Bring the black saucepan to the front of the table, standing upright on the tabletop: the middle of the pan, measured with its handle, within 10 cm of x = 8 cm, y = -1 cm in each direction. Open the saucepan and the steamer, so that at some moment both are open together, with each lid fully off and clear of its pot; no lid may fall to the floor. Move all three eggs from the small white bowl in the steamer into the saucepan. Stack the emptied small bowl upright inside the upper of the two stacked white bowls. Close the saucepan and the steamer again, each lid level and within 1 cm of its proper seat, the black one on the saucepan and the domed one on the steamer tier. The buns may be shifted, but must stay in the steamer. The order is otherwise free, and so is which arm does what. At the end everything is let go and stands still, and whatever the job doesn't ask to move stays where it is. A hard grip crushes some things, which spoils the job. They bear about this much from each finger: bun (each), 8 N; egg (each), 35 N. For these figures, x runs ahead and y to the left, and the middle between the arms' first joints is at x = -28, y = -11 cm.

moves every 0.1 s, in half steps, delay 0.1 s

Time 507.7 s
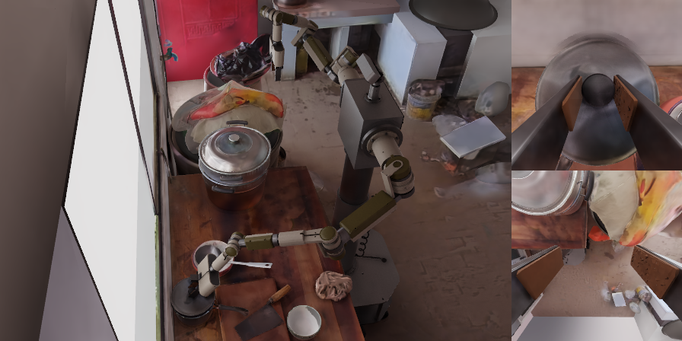C545 R521848772500600500483500599084 L430951528444582491485500599035

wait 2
L500494516500502500490
L500480555496510499490
L501462601492520499490
L503442638490530498490
L510424655488534500490
L520414657485534504490
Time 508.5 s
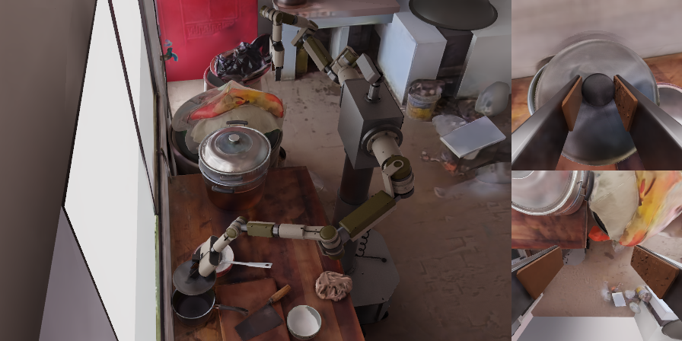C545 R521848772500600500483500599084 L431941551444583496502507600035

L526410648485532508490
L529414624486526510490
L528430595488520510490
L520458556493512507490
L509482522498506502490
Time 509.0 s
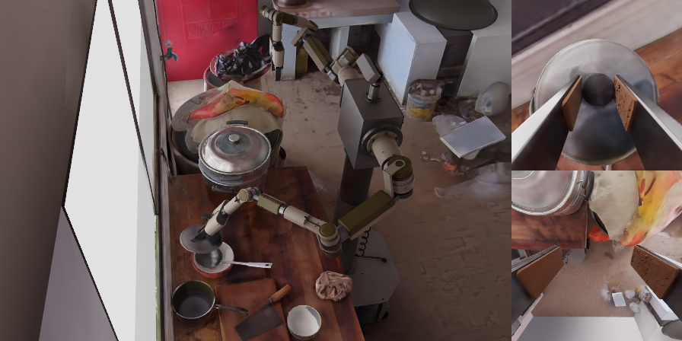C545 R521848772500600500483500599084 L438921583438578500524519595035

L502496502
hold
hold
hold
L525528520500502498490
L588596574499512492490
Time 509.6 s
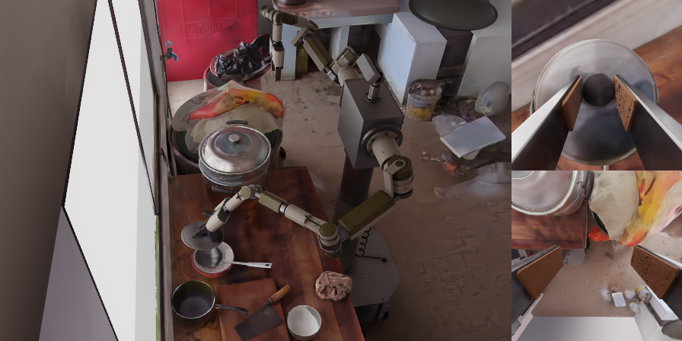C545 R521848772500600500483500599084 L439920585437578500526520594035

L666656631502522484490
L712660660507524483490
L708622647510520485490
L645568599509514491490
L561524540505506497490
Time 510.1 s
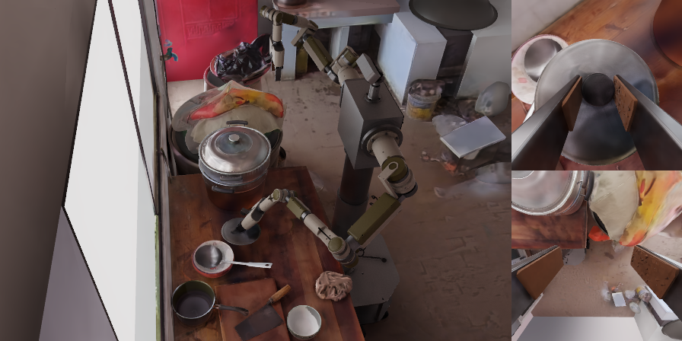C545 R521848772500600500483500599084 L481952617448584514543512589035

L511506506
hold
hold
hold
hold
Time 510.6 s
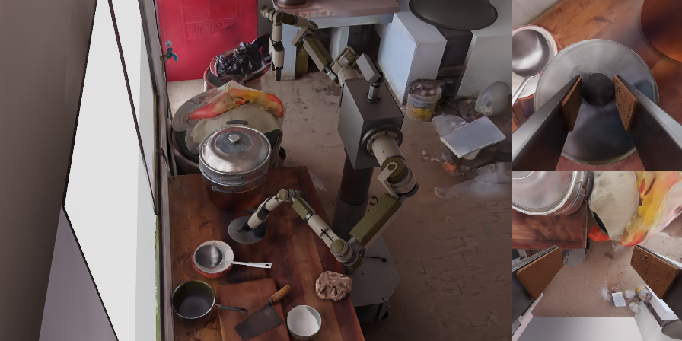C545 R521848772500600500483500599084 L486954620449585515545511589035

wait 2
L501538508508494501490
L512610524520484501490
L526628526520484499490
L522570516510494498490
L508516503
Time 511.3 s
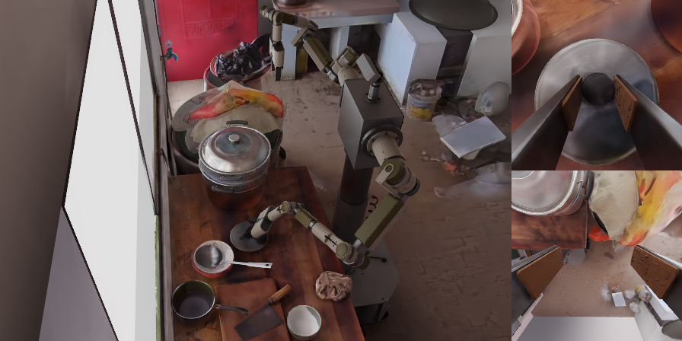C545 R521848772500600500483500599084 L488972623447582520536501593035

hold
hold
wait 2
L500508500
L500516502
L500512500
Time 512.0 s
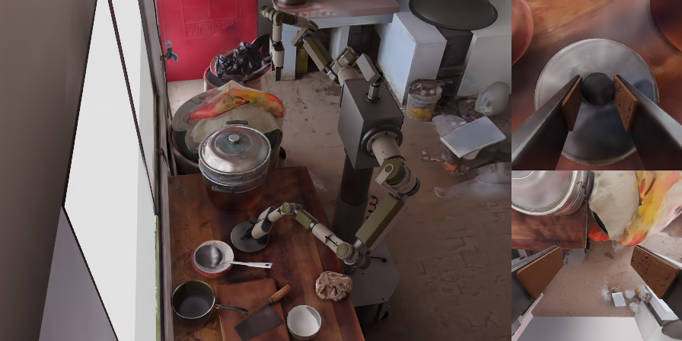C545 R521848772500600500483500599084 L488973623447582521536500593035

L502512500
L500514500
L500514500
L500508500498500500514
L500502500498500500514
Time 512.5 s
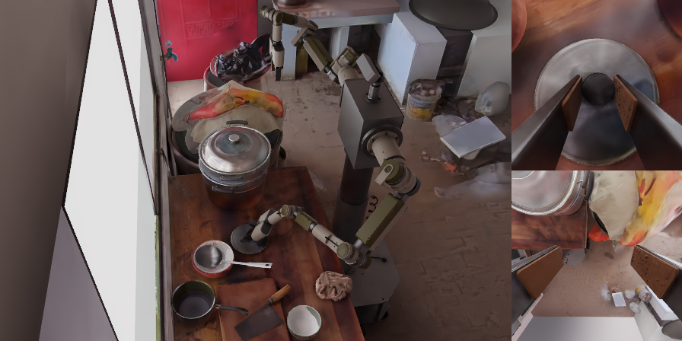C545 R521848772500600500483500599084 L488977623447582520536500593036

L502500502500500500510
hold
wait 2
L500488500
L500476500
L500470502
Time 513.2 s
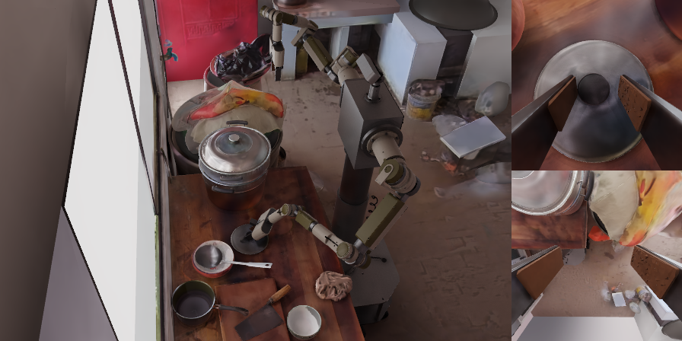C545 R521848772500600500483500599084 L488975624447582521536500593049

L500470500
L498482500
L498494500
hold
hold
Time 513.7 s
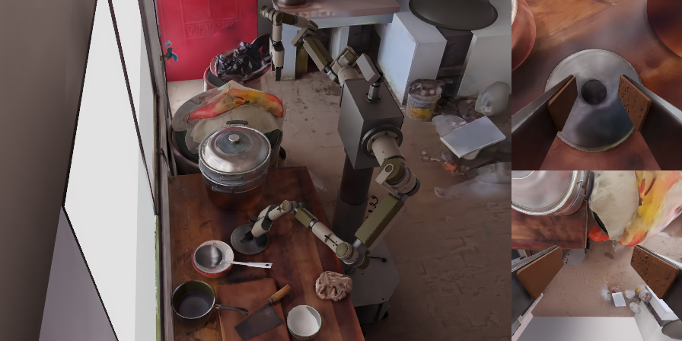C545 R521848772500600500483500599084 L488971624447582521536500593049

hold
L484478487497504504500
L438420456492510513500
L393350421484518522500
L376296402479522529500
L387278404479522529500
L417300420482518526500
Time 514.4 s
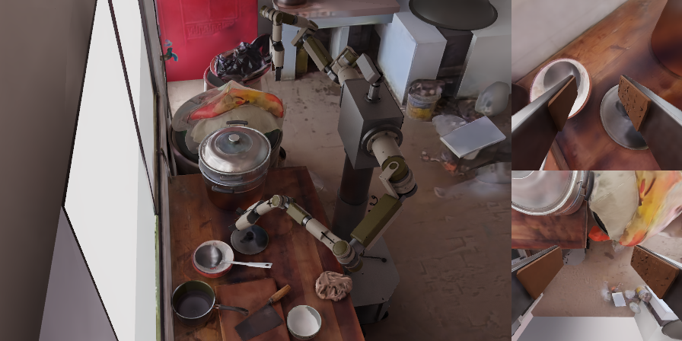C545 R521848772500600500483500599084 L467937608437575520548518586049

L451364448489512519500
L483444479497504508500
L497490495
hold
hold
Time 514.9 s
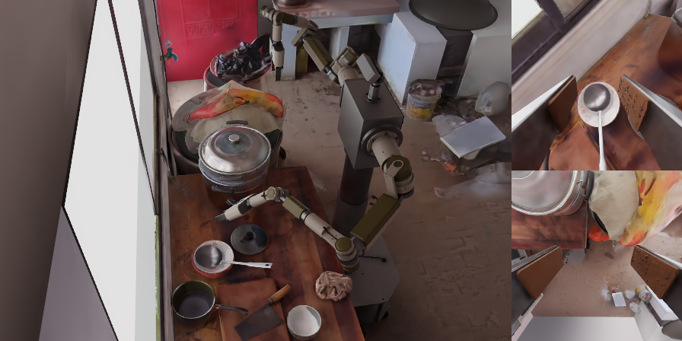C545 R521848772500600500483500599084 L458914599430569520552530580049

hold
L499504496498500498500
L495520483497500495500
L489538466495500491500
L484556449494500487500
L481568438495502483500
L481576428495502481500
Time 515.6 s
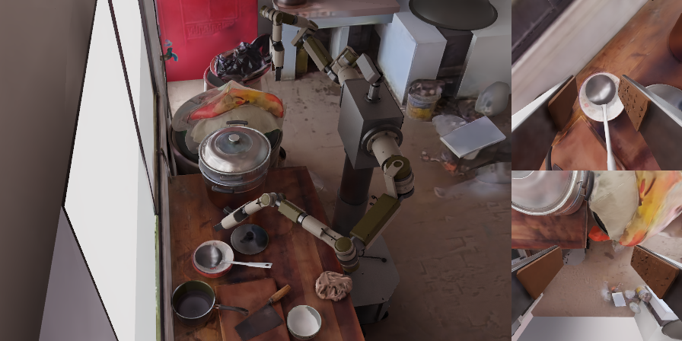C545 R521848772500600500483500599084 L456924591437575517555528579049

L482578420495500481500
L485578417499500482500
L485574415500502484500
L485568413502500486500
L487560417506498489500
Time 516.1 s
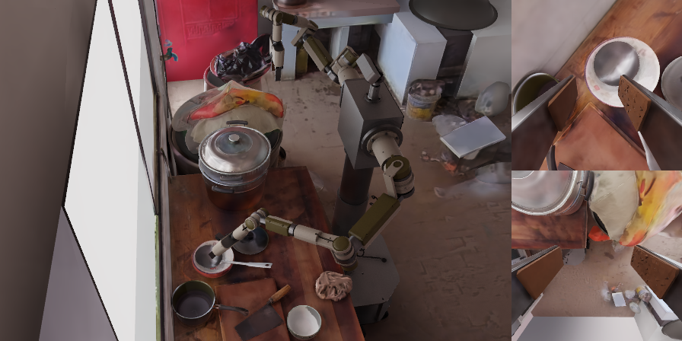C545 R521848772500600500483500599084 L452944569450585517561521577049

L488552421507498491500
L488542423507498495500
L488534431506498499500
L489526438
L490520450504498501500
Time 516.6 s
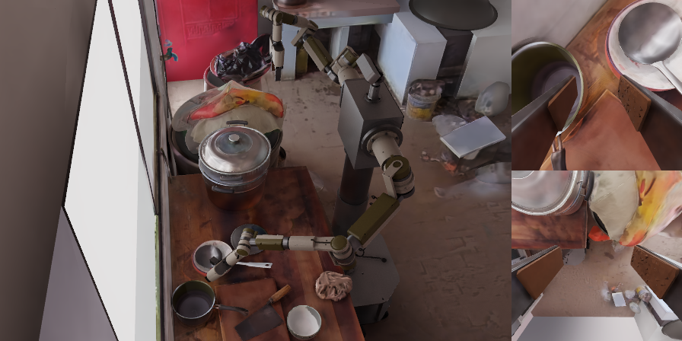C545 R521848772500600500483500599084 L448955550455587521561513578049

L492514462
L497508479
L499502494
hold
hold
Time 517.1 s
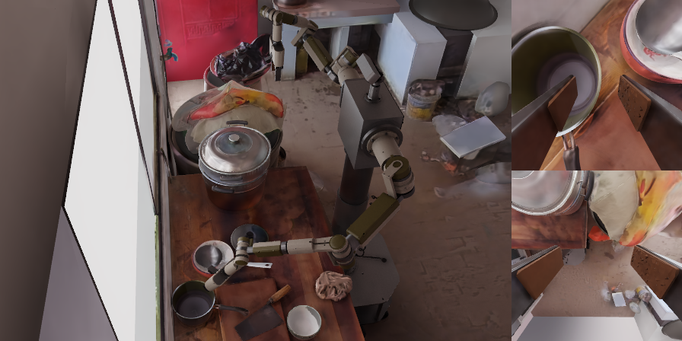C545 R521848772500600500483500599084 L447958543454586522560512579049

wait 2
L495508503500498502488
L493516507500498502488
L493522509500500500484
L491524509502500498487
L493518509502500500494
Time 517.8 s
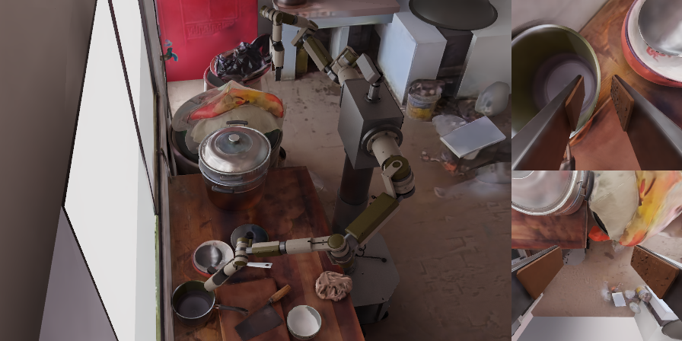C545 R521848772500600500483500599084 L445961544453586522560512579029

L491518509500500500490
L489522506500500500491
L486524510
L487524508
L486524510
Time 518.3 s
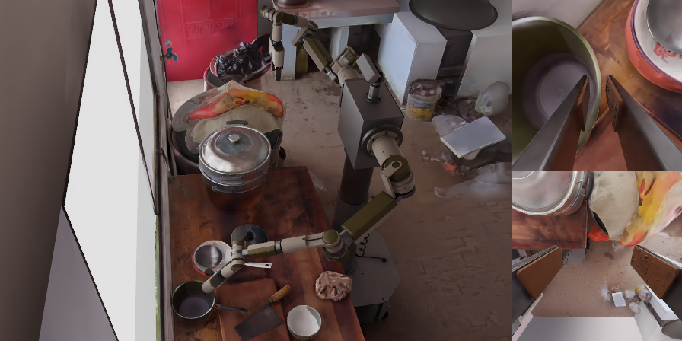C545 R521848772500600500483500599084 L443967545453585522560512579019

L491516509
L497506508500500500482
L500502502500500500482
L500502500500502500494
L500500498500500500495
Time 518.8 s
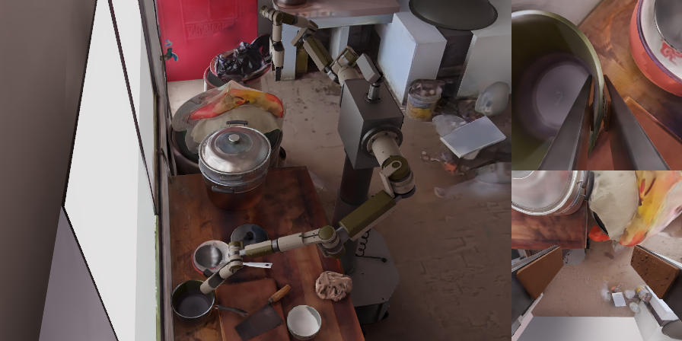C545 R521848772500600500483500599084 L441969546453585522560513579007

L500500500500500500495
L500488498
L500476498
L499472496
L497474493
